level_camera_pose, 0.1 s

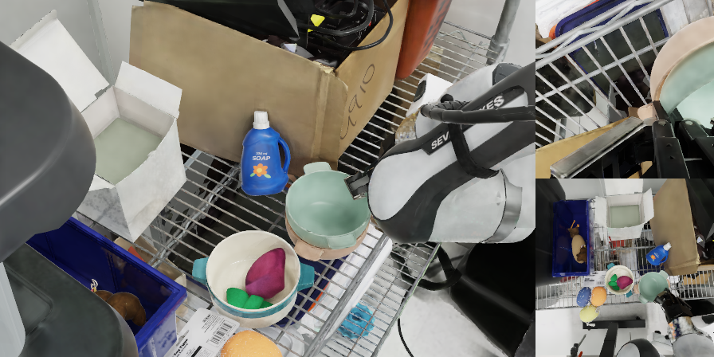R 132 795 628, -34 88 34, -84 -12 -53, 5. Camera 872, 0 78 63, 100 0 0
R533699407466588534416488447005

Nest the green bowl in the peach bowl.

R533699408466586537416490446000
